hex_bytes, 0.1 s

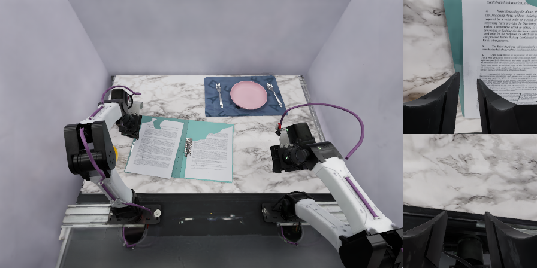R 318 741 267, -5 95 32, 99 0 15, 51. L -309 799 443, 4 97 24, 99 -1 -13, 22. Camera 852, 0 87 49, 100 0 0

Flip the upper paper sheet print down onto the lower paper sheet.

8008008008008008005F67FD7FD8257FD80980CBB2
